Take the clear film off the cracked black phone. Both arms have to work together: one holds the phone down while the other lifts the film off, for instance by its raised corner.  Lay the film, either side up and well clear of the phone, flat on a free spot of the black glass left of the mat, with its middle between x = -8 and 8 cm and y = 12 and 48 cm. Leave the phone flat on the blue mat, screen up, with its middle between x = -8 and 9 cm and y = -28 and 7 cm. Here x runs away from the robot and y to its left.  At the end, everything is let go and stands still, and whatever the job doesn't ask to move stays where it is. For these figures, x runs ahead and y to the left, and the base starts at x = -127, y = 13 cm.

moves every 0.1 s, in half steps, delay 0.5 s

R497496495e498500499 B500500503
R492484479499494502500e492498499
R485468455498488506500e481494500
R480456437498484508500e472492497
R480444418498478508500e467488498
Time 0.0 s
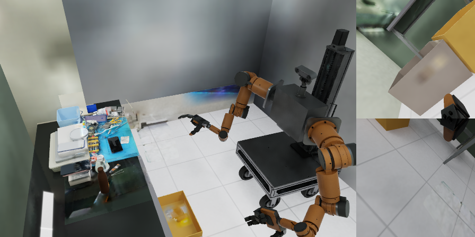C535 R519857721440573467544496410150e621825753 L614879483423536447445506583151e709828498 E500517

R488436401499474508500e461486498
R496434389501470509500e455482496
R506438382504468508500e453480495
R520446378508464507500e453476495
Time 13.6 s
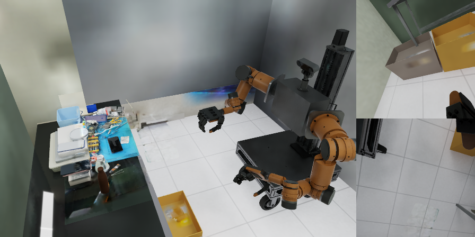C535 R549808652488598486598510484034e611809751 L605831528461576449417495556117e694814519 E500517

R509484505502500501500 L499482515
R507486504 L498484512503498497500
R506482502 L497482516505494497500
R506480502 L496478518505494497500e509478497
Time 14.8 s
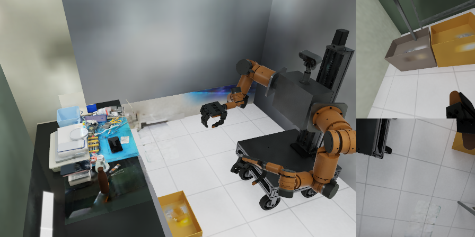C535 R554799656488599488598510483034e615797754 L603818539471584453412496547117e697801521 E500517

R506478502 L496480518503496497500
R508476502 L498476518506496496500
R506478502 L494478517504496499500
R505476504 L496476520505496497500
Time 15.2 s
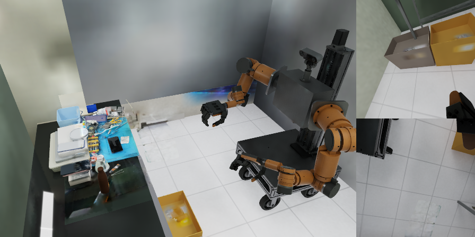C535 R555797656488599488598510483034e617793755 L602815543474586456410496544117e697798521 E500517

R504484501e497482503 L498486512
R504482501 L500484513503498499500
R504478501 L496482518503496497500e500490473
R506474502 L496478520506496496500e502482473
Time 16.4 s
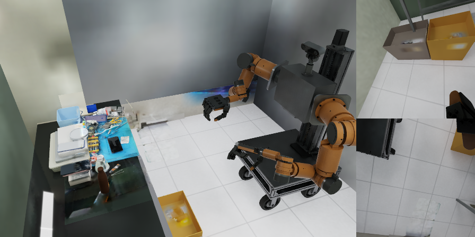C535 R558785658488599489598510483034e618783756 L600803554485592464406498534117e697787519 E500517

R508488507496504494500e604490467 L496480518503496497500
R505474504e568478480 L496476518505496497500
R506484508497502495500e501470509 L496478518505496497500
R500470506 L498476520506496496500
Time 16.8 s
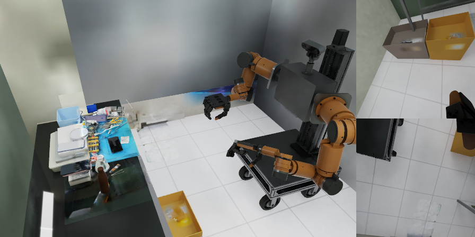C535 R559781658488599488598510483034e627783755 L599799557487593466405498532117e697784516 E500517

R501478503 L498484514
R503480503 L498484512503498499500
R503478503 L497482516505496497500
R501474503 L496478520505496497500e501472496
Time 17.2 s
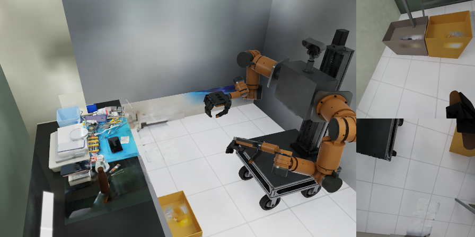C535 R560778659488599488598509483034e644780750 L598795561490595469404499529117e696780518 E500517

R503474505e481472515 L496478520505496497500e501470492
R503474505e474472517 L498478518503496497500
R501472503 L498476518503496497500
R501472503 L496478518505496497500
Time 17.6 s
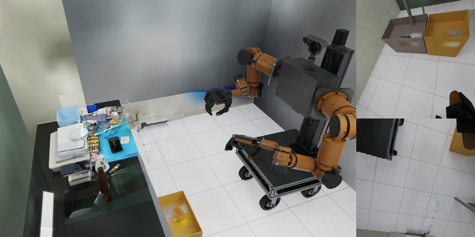C535 R560774659488599489598510483034e645775751 L597791565493596472403501526117e697775521 E500517

R501480503 L498484512505496497500e499482489
R501480503e503480503 L498484512503496497500e497482484
R503480505 L495482515503498499500
R501474504 L496476520505496497500
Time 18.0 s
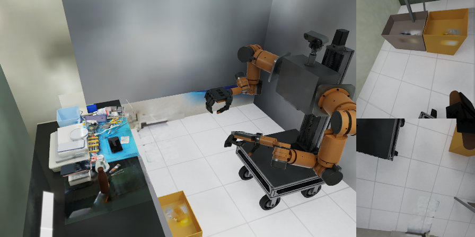C535 R561770660488599489598510483034e643770753 L597787569496597475403502523117e697770522 E500517

R501476503e480474510 L498478520506496496500
R503476503e474474515 L498478518505496497500e497474495
R501474503 L496478518505496497500e497474489
R501474503 L496478518503496497500
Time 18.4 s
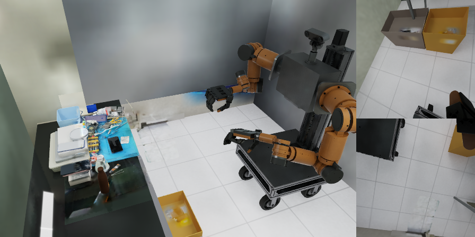C535 R562766660488599488598510483034e644766754 L596783572499598478402503520117e697765522 E500517

R501482503 L498484514
R501484503e572490473 L498484514503498499500
R501482503 L497482516505496497500e490488491
R503484505 L496478518505496497500e492480485
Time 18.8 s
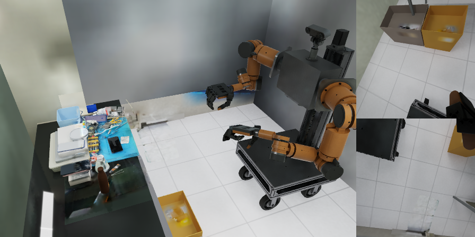C535 R562762660488599488598510483034e642761756 L595779576502598483402505517117e697760523 E500517

R501480503e479482512 L496478518505496497500
R501480503e470482515 L496478518505496497500
R499478504 L496478518505496497500
R499478502 L496478520506496496500e491476495
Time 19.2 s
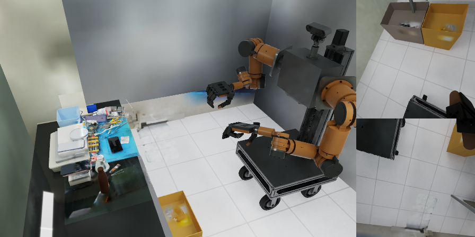C535 R563758660487599489598511484034e648757754 L595775579505599485401507514117e697756525 E500517

R501484503 L498486514e487486481
R501490503e513488498 L496486511502498501500
R499486504e494488504 L497480516505496497500
R499484502 L496478518505496497500
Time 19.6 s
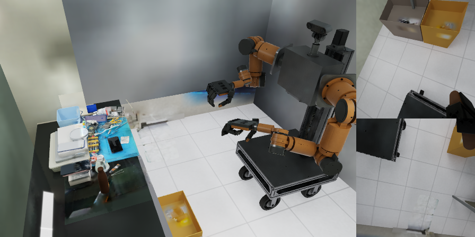C535 R563756661488599488598510483034e648753755 L594771583507599489401508511117e696753525 E500517

R499482502 L496476518505496497500e490480497
R501484503e509488499 L496478518506496496500e485486493
R501486504e496486507 L494480517503496499500
R499484504 L496480518503496499500
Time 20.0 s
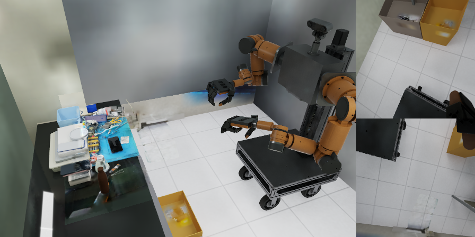C535 R564754660488599488598510483034e652750753 L593768587510599493401510508117e695750525 E500517

R499488502 L498486512503498497500e490488492
R499490502e509496497 L498486512503498497500e485494487
R499492502 L496486511503498499500
R499494504 L496486511503496499500
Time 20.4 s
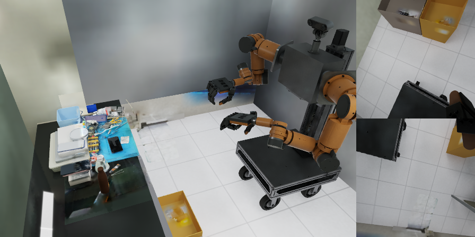C535 R564751661488599488598510483034e652748754 L592763591512599497401512505117e693747526 E500517

R499492504e497496503 L497488510
R499492502 L499486510503498499500e488496486
R499494502 L498488508e484498478
R497494501 L496492505500500500500
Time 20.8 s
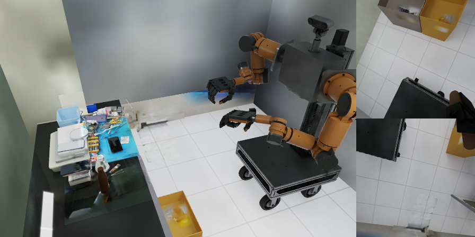C535 R564750661488599489598510483034e652746754 L592760594515599500401515504117e691744527 E500517

R497494501 L498492508
R499494502 L498492506502498501500
R499496502 L501494504e494496487
L501494504503498499500e487496481
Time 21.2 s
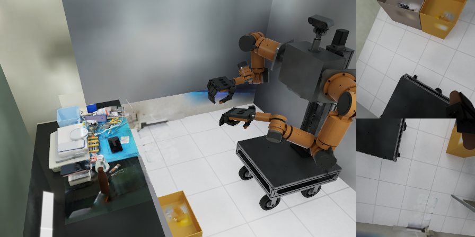C535 R564749661488599488598510483034e653746754 L591757596516599503401516501117e690743528 E500517

R500498500 L497494503
L499494504
L501494504
L499496504501500498500
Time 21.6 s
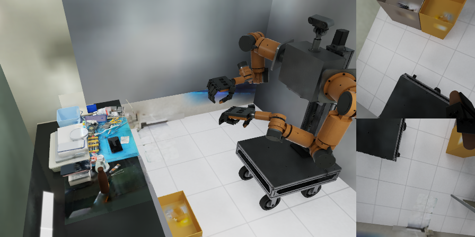C535 R564749661488599488598510483034e653745754 L591756597516599504401516501117e689742528 E500517

R500498500e493498502 L499496504e491494489
L499496504e492496487
L499496502500498500500
R500498500 L499496502
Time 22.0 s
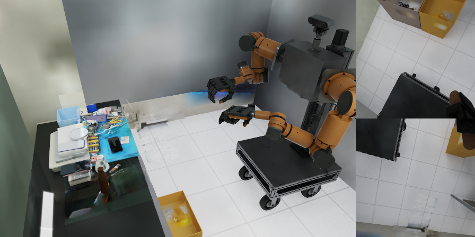C535 R564749661488599488598510483034e653745754 L591755598516599505401516500117e688742526 E500517

L499496502
L499496504
L499496504
L499494504503498499500
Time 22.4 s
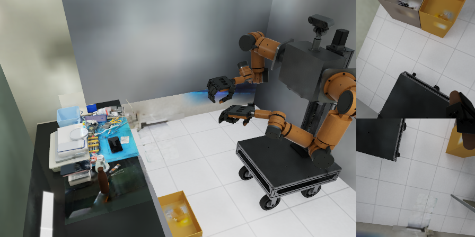C535 R564748661488599488598510483034e652745754 L591754599517598505402517500117e686741525 E500517

L499496504
hold
hold
hold
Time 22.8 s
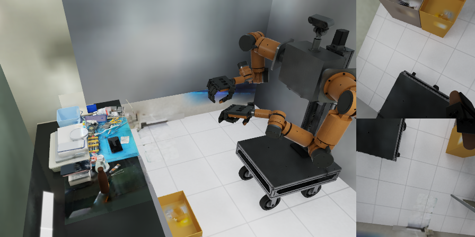C535 R564748661488599488598510483034e653745754 L591753600517598506402517499117e687741526 E500517

hold
E425624
E425624
E471578
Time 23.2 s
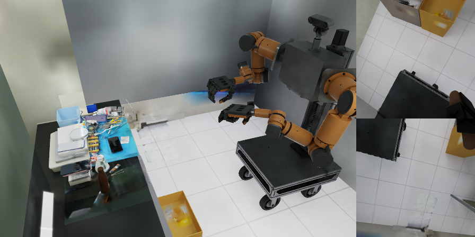C535 R564748661488599488598510483034e653745754 L590753600518598507402518499117e687741527 E498520

E497521
hold
hold
B504497502
B508494504
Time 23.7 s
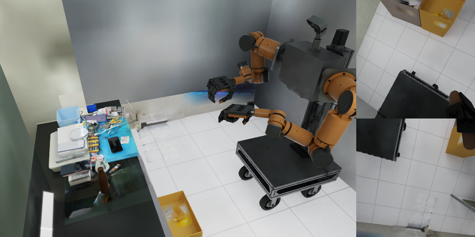C535 R564748661488599488598510483034e653745754 L590753600518598507402518499117e687741527 E486538

B512492506
B515489507
B517487508
B517487508
B518486509
B518486509
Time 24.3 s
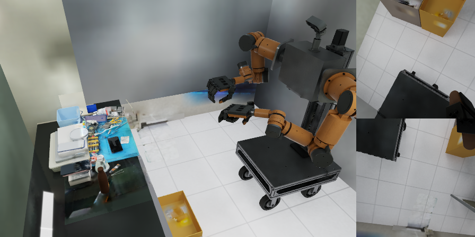C535 R563748661488599488598510483034e652745754 L590753600518598507402518498117e686741527 E485542

B518486509
B518486508
B518486508
B517486509
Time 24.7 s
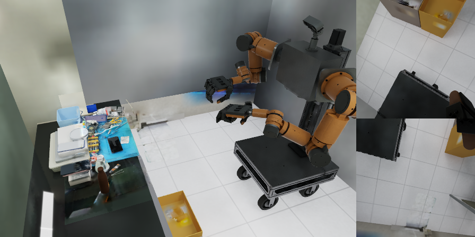C535 R559748660488599488598510484034e647745755 L586753600518598507402518497117e683741528 E485542

B517487509
B517487509
B518487509
B518486508
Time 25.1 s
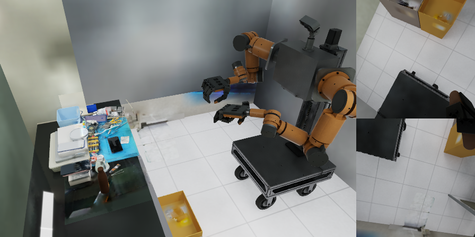C535 R554748660488599488598510486034e641745755 L582753600518598508402518496117e680741529 E485542

B518486508
B518486509
B518486509
B517486509
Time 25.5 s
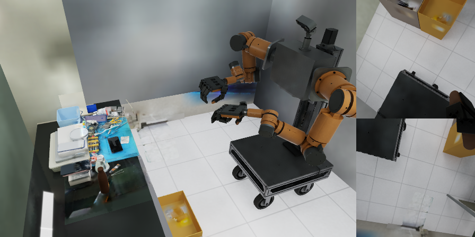C535 R549748659488599488599510487034e634745756 L578753600518598508402518495117e677741531 E485542

B517486509
B517486509
B517486508
B518486508
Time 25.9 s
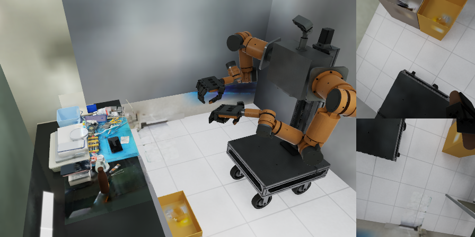C535 R544748659488599488599510488034e628745756 L574753599517598508402518493117e674741532 E485542

B518487509
B518487509
B518487509
B517486509
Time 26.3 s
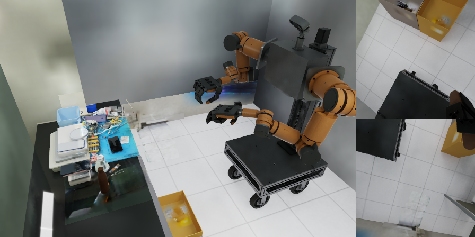C535 R540748658488599488599510490034e622745757 L570753599517598508402518492117e671741533 E485542

B517486508
B517486508
B517486509
B518486509
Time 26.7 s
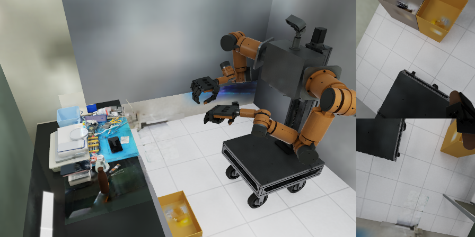C535 R535748657489599487599510491034e616745757 L566753598517598509402518491117e668741533 E485542

B518486509
B518486509
B518486508
B517486509
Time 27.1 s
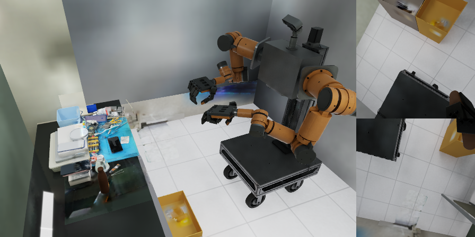C535 R530748656489599487599510492034e610745757 L562753598517598509402518489117e665741534 E485542

B517486508
B517486509
B517486509
B517486509
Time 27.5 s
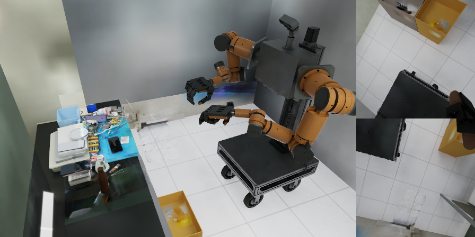C535 R525748655489599487599510494034e604745757 L558753597517598509402518488117e662741535 E485542

B517486509
B517487509
B518487508
B518487508
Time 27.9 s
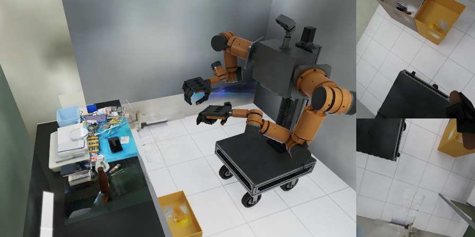C535 R520748654489599487599510495034e597745757 L554753597517598509403518487117e658741536 E485542

B518486508
B518486509
B517486509
B517486509
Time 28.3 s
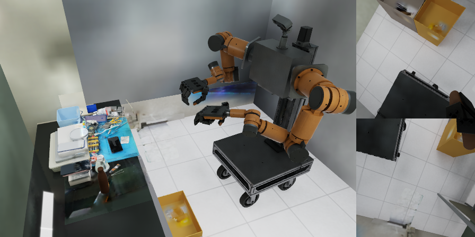C535 R516748653489599487599510496034e591745757 L550753596517598509403518485117e655741537 E485542

B517486509
B517486509
B517486509
B517486508
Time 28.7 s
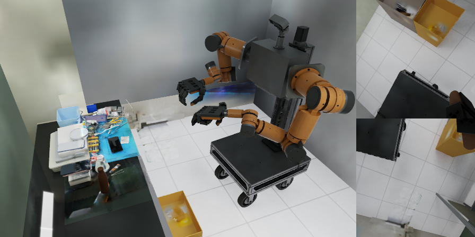C535 R511748652489599487599510498034e585745757 L546753595517598510403518484117e652741537 E485542

B517486509
B517486509
B517486509
B518486509
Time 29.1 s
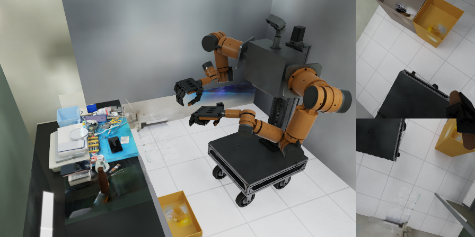C535 R506748650490599487599510499034e579745756 L542753595517598510403518483117e649741538 E485542

B518486508
B518486508
B517486508
B517486509
